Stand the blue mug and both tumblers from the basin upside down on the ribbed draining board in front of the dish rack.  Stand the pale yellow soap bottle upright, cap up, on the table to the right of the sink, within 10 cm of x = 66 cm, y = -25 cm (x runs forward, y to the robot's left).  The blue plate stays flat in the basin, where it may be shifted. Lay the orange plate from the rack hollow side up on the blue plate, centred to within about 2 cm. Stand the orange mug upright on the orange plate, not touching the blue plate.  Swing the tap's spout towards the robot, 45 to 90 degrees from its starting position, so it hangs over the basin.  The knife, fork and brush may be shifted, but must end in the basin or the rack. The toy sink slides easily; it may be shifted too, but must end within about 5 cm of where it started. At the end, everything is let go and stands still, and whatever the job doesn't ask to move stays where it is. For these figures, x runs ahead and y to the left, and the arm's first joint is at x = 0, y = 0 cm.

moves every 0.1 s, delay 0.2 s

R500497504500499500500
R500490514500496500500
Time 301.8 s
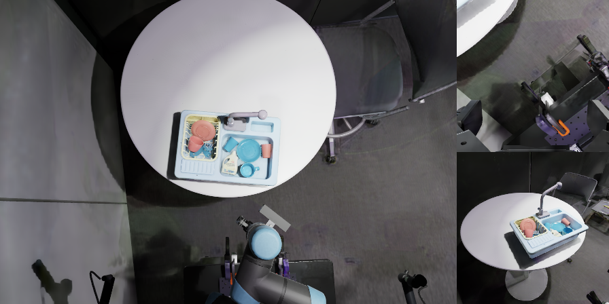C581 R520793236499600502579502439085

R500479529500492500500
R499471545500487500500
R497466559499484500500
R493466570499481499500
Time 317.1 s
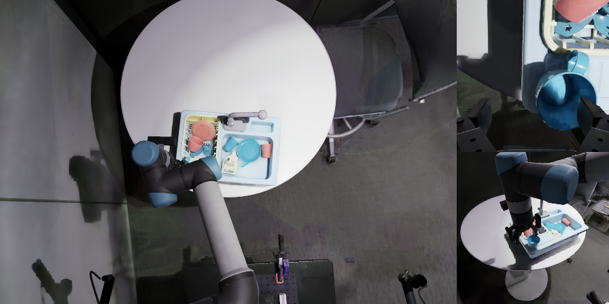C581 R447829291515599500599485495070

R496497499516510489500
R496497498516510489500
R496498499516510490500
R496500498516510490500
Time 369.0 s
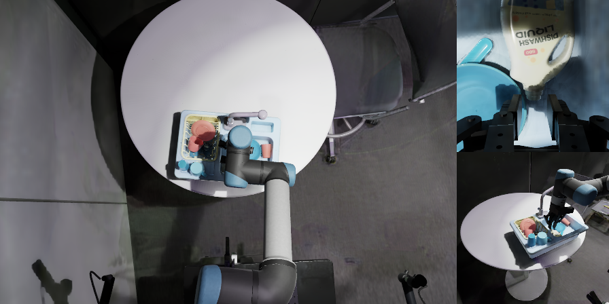C581 R503850311495600502402495521022

R500504500
R500504499
R500503499
R500503499
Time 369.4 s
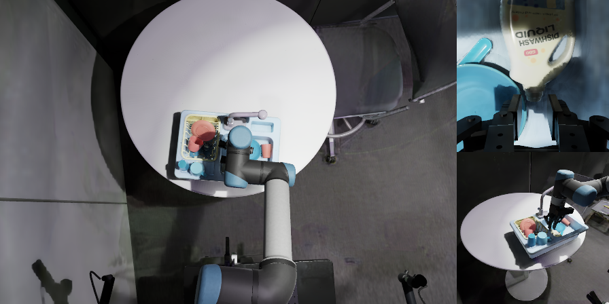C581 R503851311495600502402495521022

R500503500
R500504500
R500504499
R499504499
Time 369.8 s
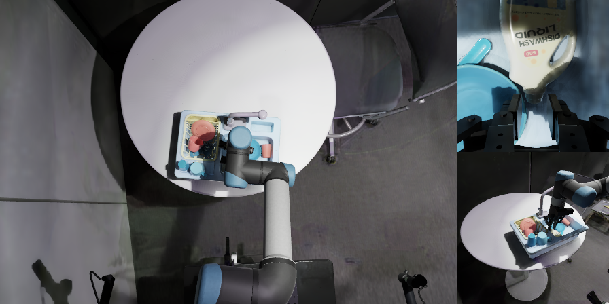C581 R503852311495600502402495521022

R499503499
R500502500
hold
hold
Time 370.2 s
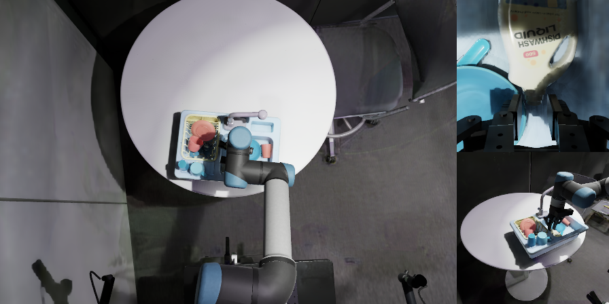C581 R503853311495600502402495521022

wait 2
R500501499500500500478
R500500499500500500478
R500500500500500500479
R500500500500500500488
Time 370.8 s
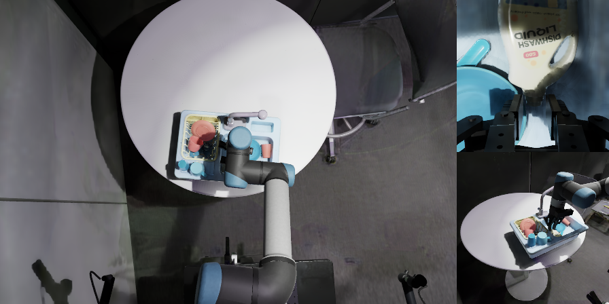C581 R503853311495600502402495521017

R500500500500500500487
R500499500500500500487
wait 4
R500494500
R500489500
R500485501
R501484502
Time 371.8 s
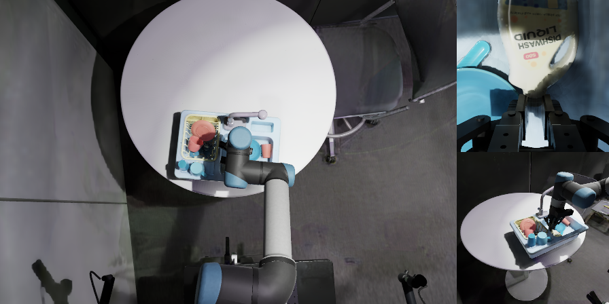C581 R503853310495600501402495521012

R502484503
R503483504
R503484505
R503483505
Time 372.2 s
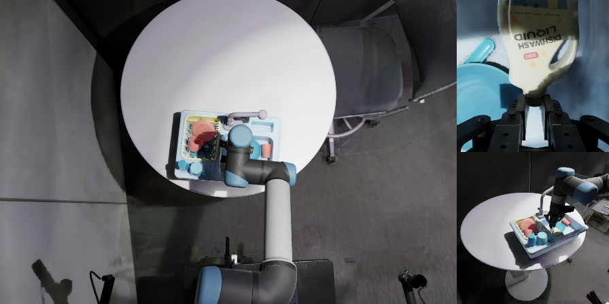C581 R504848311495600501402495521012

R504484505
R504483505
R503489503
R501493502
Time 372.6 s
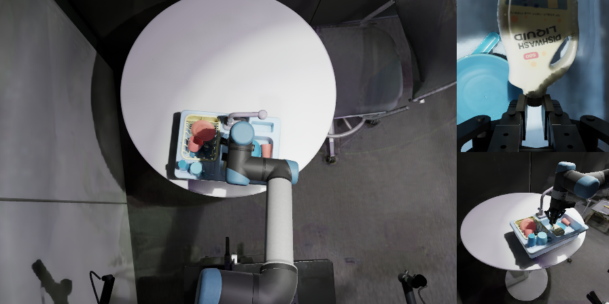C581 R505843312495600501402495521012

R500497501
R500497501
R500498500
R500498500
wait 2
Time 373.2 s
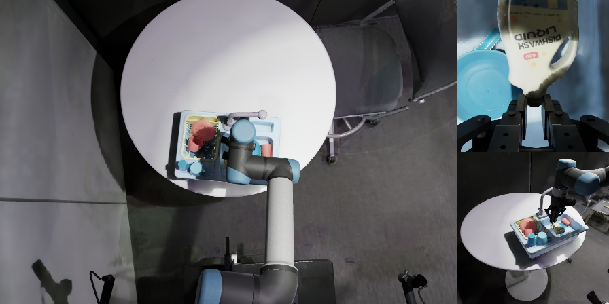C581 R505841313495600501402495521012

hold
R501499500499501501490
R503498497498505502490
R507495494495511503490
R511493490492517504490
R514490487489522506490
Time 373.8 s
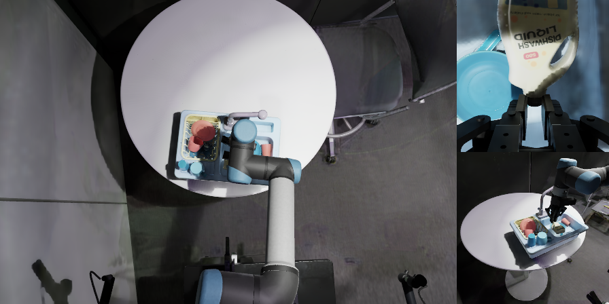C581 R506840312494600500403494525012

R516486483488527507490
R517482480485531507490
R518478478483534507490
R518474477480537507490
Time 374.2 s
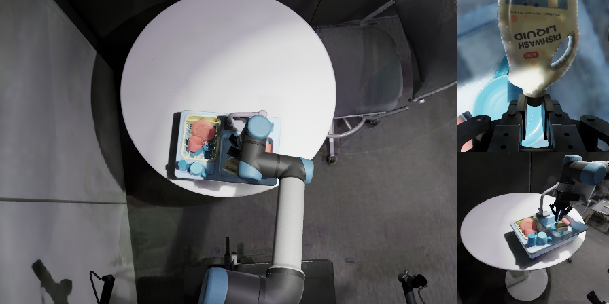C581 R511837307485598489415493552012

R518469475479539507490
R517465474477540507490
R516462474476540506490
R514459475474540505490
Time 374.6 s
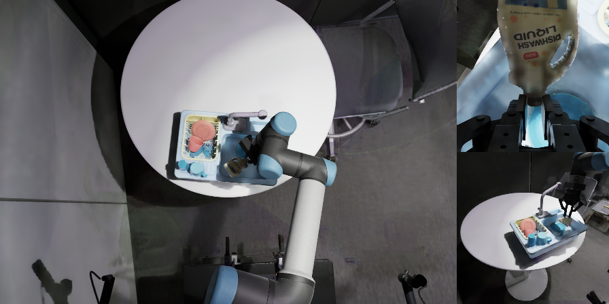C581 R517827298468592476448505585012

R512457476473539505490
R511457478473537505490
R510457480474534504490
R509459483475531504490
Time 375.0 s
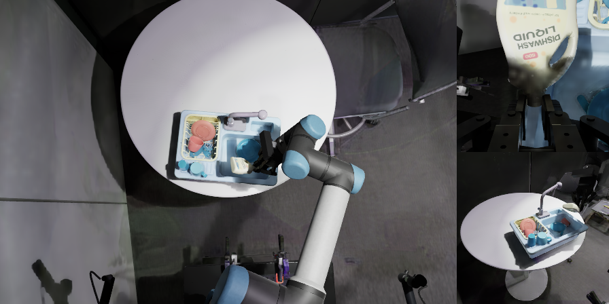C581 R522812288448579468493534594012

R507461485477527503490
R506467488480523503490
R504472490483518503490
R503479493487514502490
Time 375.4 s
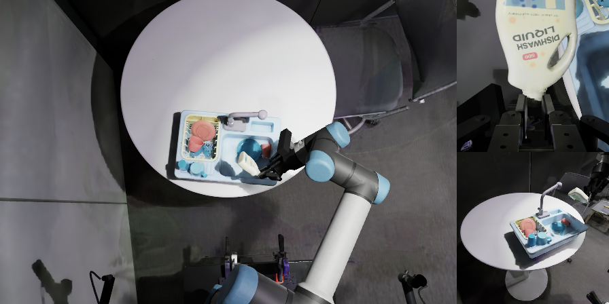C581 R525798282432566468524561575013

R502486496492509501490
R502494499497504500490
R501498500
hold
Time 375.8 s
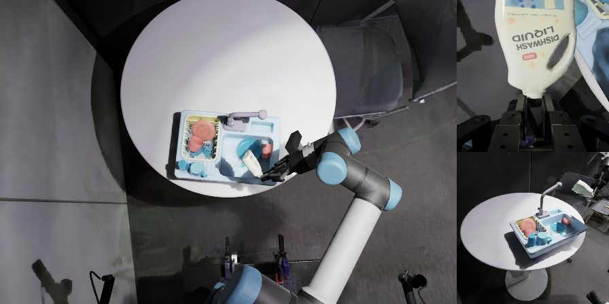C581 R526791279426560471534572561013

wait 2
R501500502499501500490
R502502505496504501490
R504505509492508502490
R507509514487512503490
R511512519483515503490
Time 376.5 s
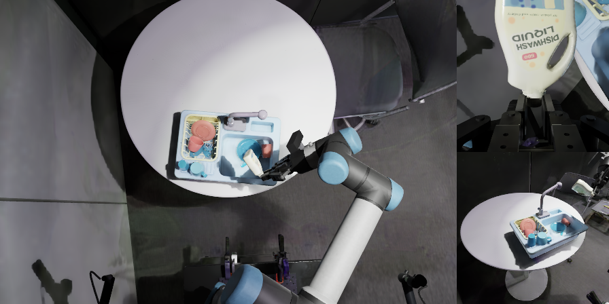C581 R527791280424559471535574558013

R514515523479519504490
R516517527475521505490
R519520529471523506490
R522523532468524507490
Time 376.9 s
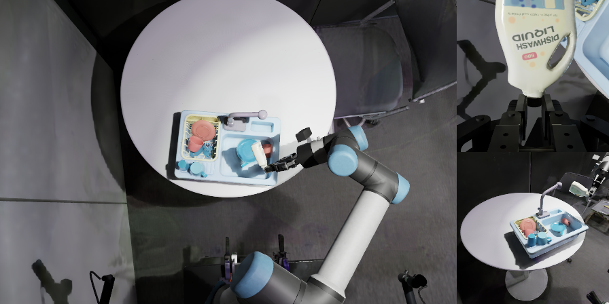C581 R531795287417550476541585532013

R525527533466525507490
R527529535464525508490
R530532534462524510490
R532535534461524511490
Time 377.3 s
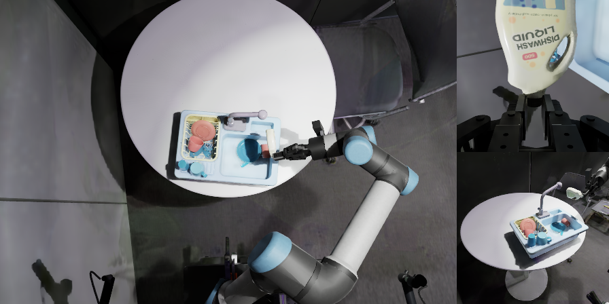C581 R538802299407535486537591483013

R533537532461523512490
R534538531461522512490
R534539528462520514490
R534540526463518514490
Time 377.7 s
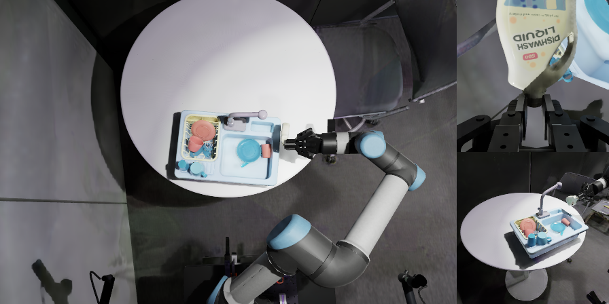C581 R550814311402519502513574434013

R533540523466516514490
R531539520468514514490
R528536517472513513490
R523532514476511512490
